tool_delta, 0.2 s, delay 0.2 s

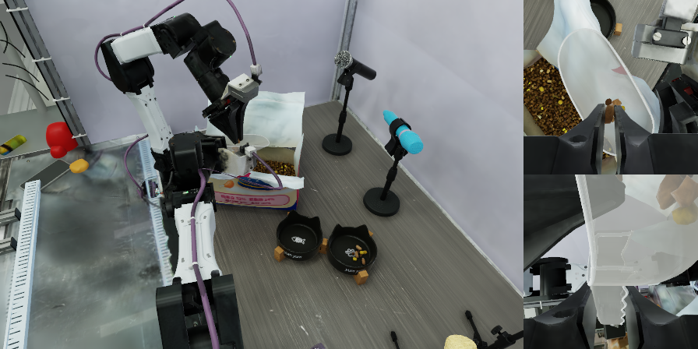R -148 531 630, 15 19 97, 12 97 -20, 26. L -55 502 608, 54 71 -45, -63 -1 -77, 7. Camera 843, 0 72 70, 100 0 0

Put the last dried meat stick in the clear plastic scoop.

R500500500500500500474 L503501510502504498493
